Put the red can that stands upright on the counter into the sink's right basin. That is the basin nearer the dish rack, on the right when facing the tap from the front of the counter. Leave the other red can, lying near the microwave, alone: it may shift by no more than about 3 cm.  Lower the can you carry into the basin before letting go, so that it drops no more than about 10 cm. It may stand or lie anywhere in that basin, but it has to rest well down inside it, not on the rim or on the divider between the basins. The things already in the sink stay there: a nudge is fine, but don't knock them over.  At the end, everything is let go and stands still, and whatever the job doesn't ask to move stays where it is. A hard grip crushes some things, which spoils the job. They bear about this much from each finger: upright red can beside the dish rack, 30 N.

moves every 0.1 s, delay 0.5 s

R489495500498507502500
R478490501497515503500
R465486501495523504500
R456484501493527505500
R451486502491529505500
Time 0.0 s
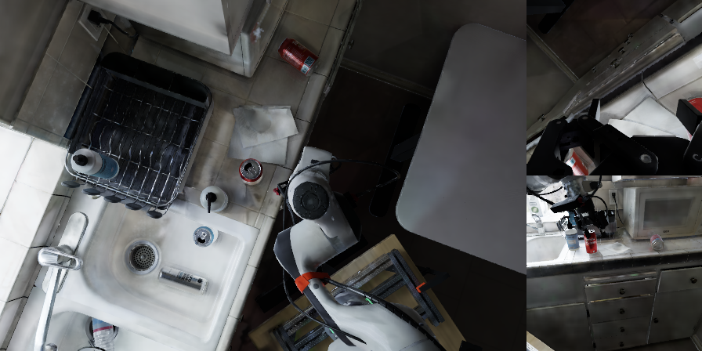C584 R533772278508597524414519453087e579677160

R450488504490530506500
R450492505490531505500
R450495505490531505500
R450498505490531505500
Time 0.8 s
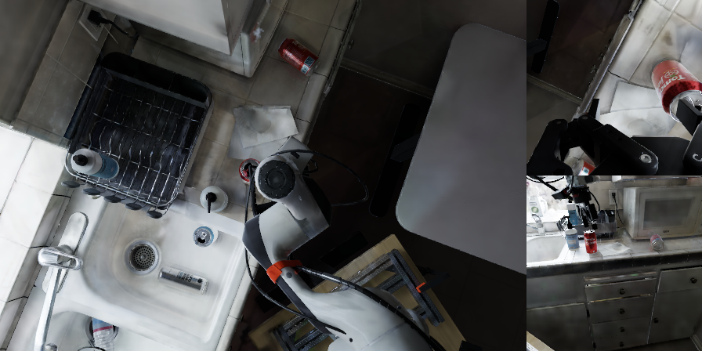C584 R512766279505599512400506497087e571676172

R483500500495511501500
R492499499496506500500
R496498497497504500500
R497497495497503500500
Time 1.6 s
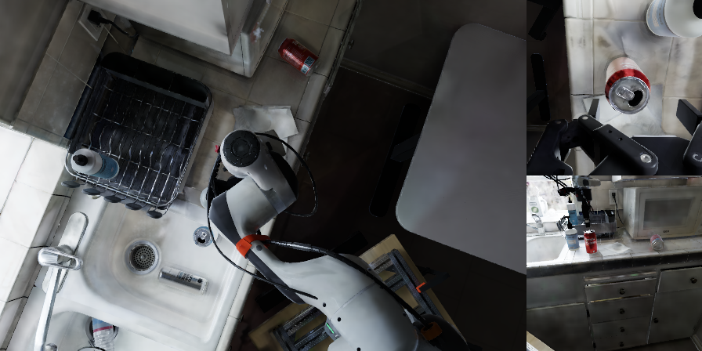C584 R494767282500600503406499533087e564678186

hold
hold
hold
hold
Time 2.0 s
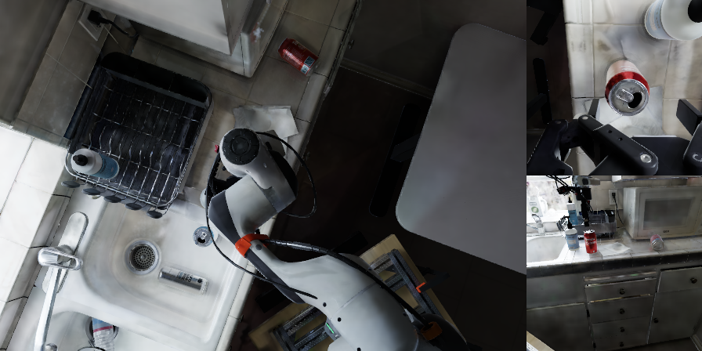C584 R494766281500600500406500534087e564678186

hold
R502508502
R504516505
R505529506
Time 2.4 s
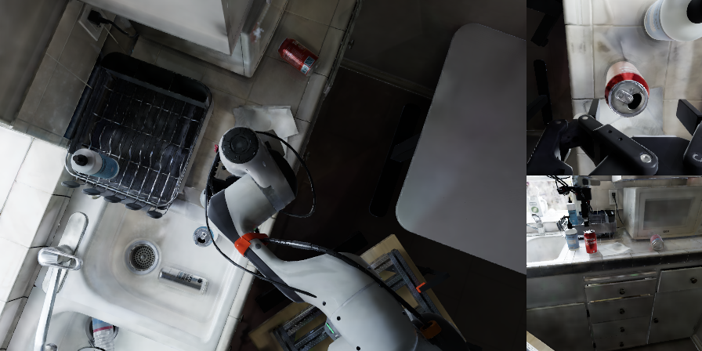C584 R494767281500600500406500535087e564678187

R506539508
R506544507
R507544506
R507534504
R507525503503500500500
R507515503504500500478
R507509503504500500478
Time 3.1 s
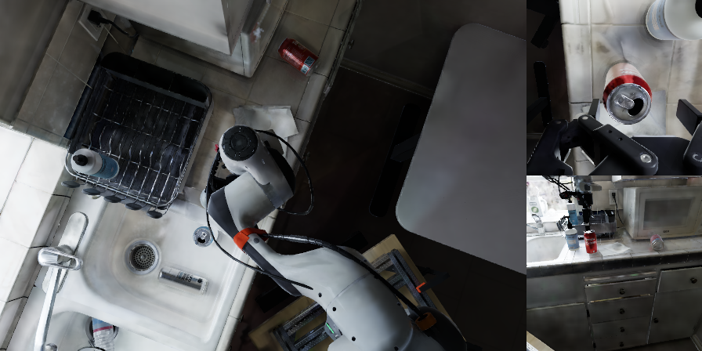C584 R494775282500600498406501535087e562679190

R508505503504499499481
R508504503503499499491
R508503503503499499500
R508503503503499499500
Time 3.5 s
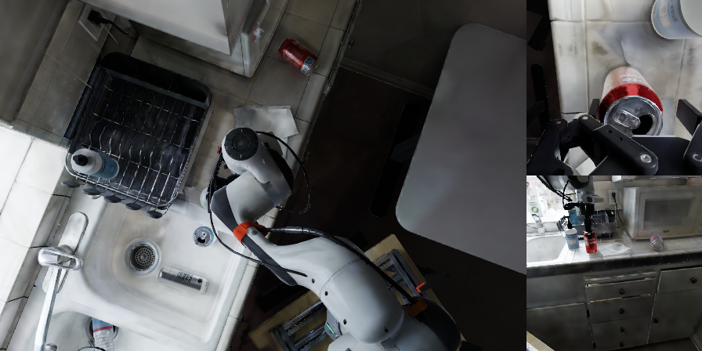C584 R493784282500600497406501535084e561679193

R508497503503499499500
R508490503503499499500
R507477501
R506464501
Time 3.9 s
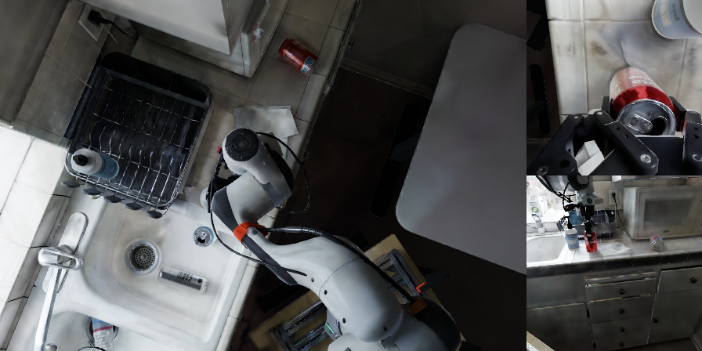C584 R493784282500600497406501535065e561679193

R506457500
R505455499
R505467499
R504480499
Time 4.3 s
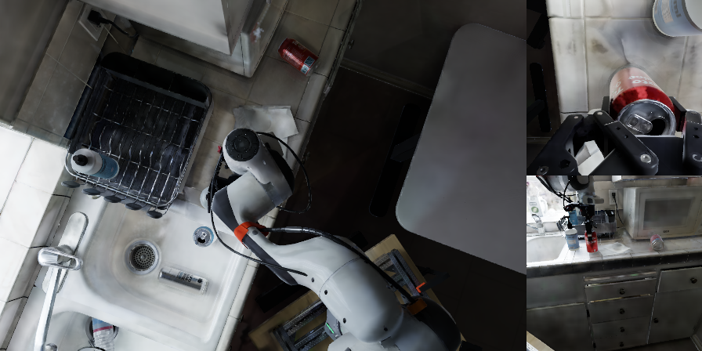C584 R494783283500600499406500535065e562679192

R504491500
R504496500
R503497500
R502497501
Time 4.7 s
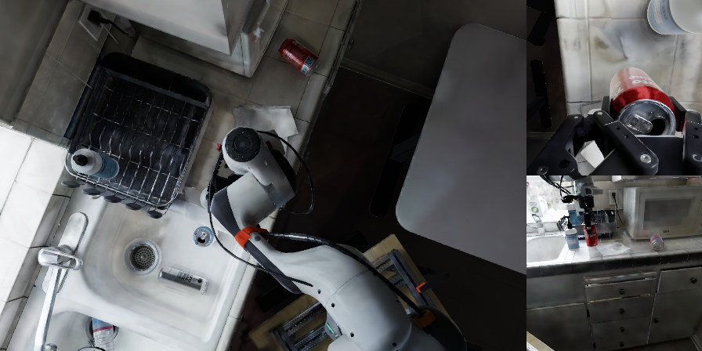C584 R494772283500600501406499535065e563678189

R500498501
hold
hold
hold
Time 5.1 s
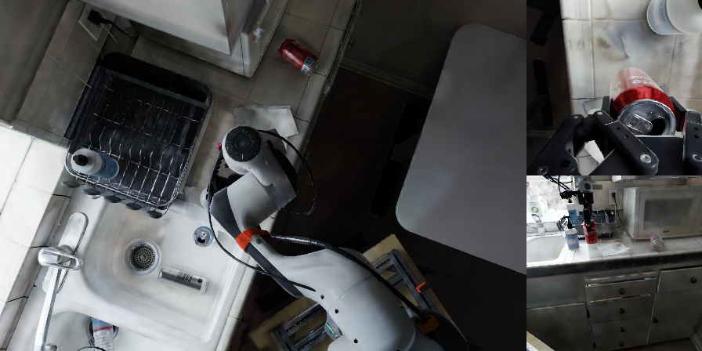C584 R495770283500600500407500536065e563678188

hold
R500489500
R500478500
R499461500
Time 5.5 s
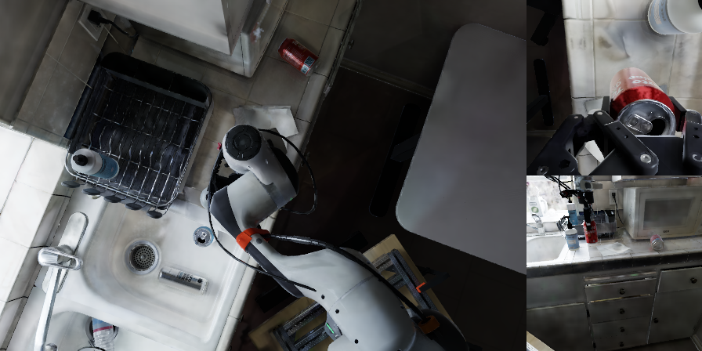C584 R495770283500600500406500535065e563678188

R499448499
R495433495
R491424492
R479420483
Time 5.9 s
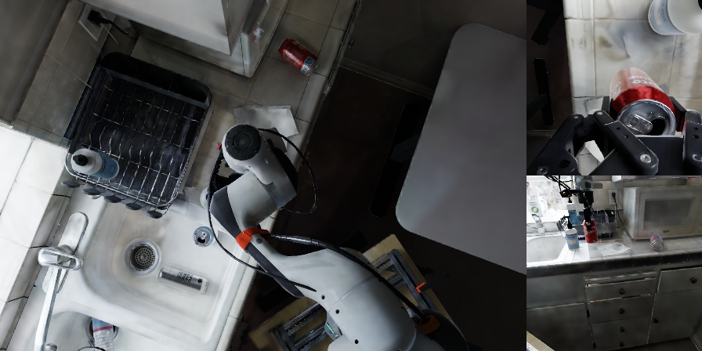C584 R495768283501600499406501534065e564678187

R468419476
R452430466
R440441458
R428460453499503501500
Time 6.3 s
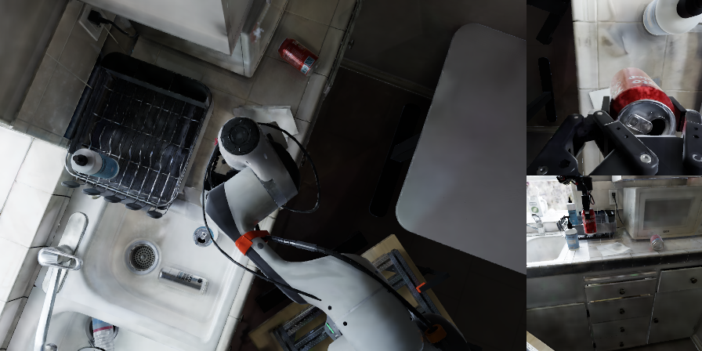C584 R495751282501600500406501534065e564678186

R422474451499503500500
R420489451499503500500
R419499451499503500500
R419509450499503500500
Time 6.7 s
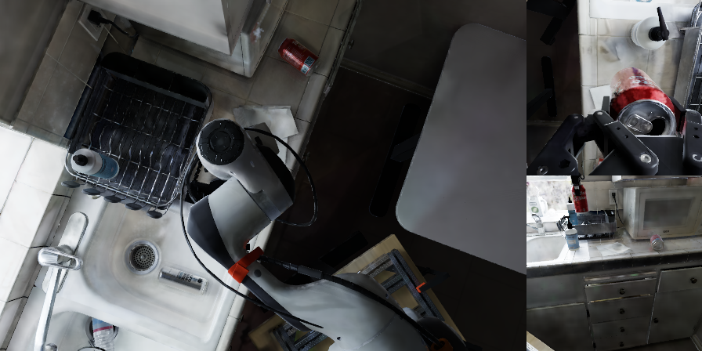C584 R486726273501600501405500532065e562678185

R420517450499503500500
R424531452499503500500
R428542454499504500500
R437559463499504501500
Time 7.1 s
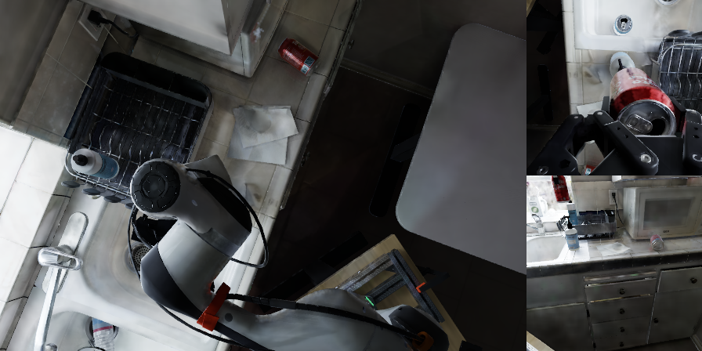C584 R463719256500600501405500532065e556680188

R444571469499503502500
R459584479499503502500
R472592484500503502500
R486596490500503502500
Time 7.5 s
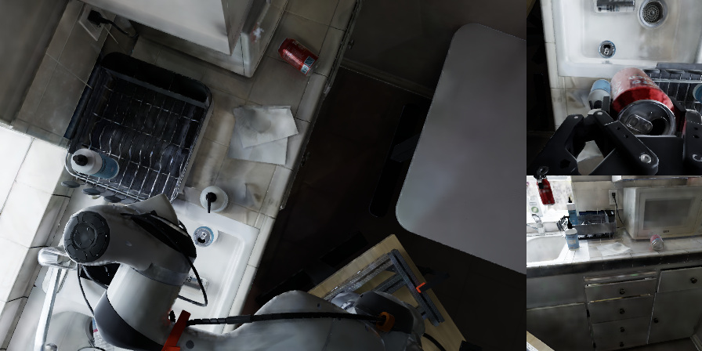C584 R442726240502600501405502532065e547683192

R494597493501503501500
R500596495501503501500
R503596496501503502500
R503596497501504502500
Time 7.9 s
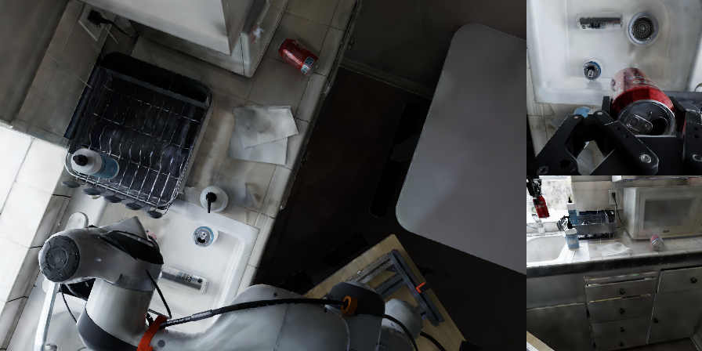C584 R427749233501600499405502532065e539687195

R503596497501504502500
R502593497501504502500
R501590496501503502500
R500580495501503502500
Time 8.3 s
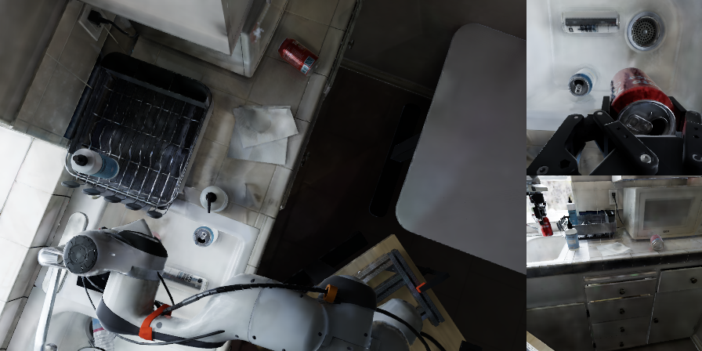C584 R425778232502600499405502532065e536690198

R499571495501503502500
R498558495501504502500
R497548495501504502500
R497534495501504502500
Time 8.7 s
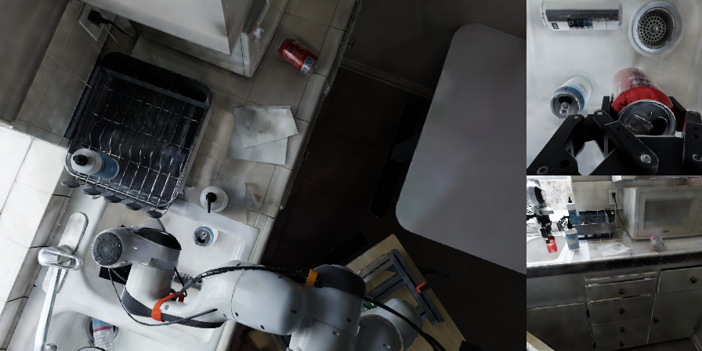C584 R426806233502600499405502532065e531695202

R497525496501503502500
R497514496501503502500
R497506497501503502500
R497502497501504502500
